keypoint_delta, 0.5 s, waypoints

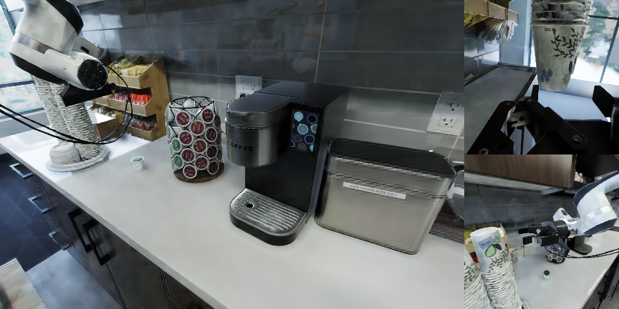R -576 61 797, -72 -3 69, -69 9 -72, 72. Camera 463, -1 47 89, 100 3 0

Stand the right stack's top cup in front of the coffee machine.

R438513573507437491501436483
